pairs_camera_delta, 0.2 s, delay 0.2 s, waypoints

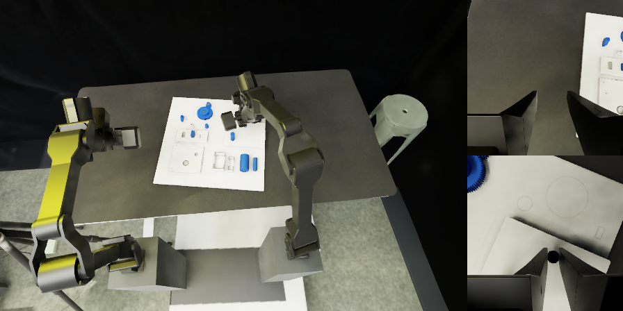R 43 -128 983, -13 12 98, 94 -29 16, 9. L -356 -51 801, -4 -12 99, 100 -8 3, 32. Camera 865, 0 -47 -88

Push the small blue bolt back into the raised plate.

R: position x=+0 y=+0 z=+4 rotation rx=-0.1 ry=-0.2 rz=-0.4 grip=-9 | L: rotation rx=-0.4 ry=+0.1 rz=+0.0 grip=+1
